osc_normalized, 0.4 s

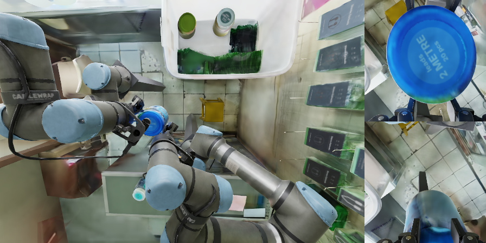R 62 -74 722, -8 18 -98, -99 -16 5, 41. L 42 44 723, -8 -10 -99, -98 -16 10, 40. Camera 242 -41 1257, -18 -10 -98, 70 -71 -6

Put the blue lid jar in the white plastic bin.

[0.069, 0.007, -0.030, -0.004, -0.008, -0.015, 0.09, 0.080, 0.014, -0.031, -0.008, -0.005, -0.022, 0.09]
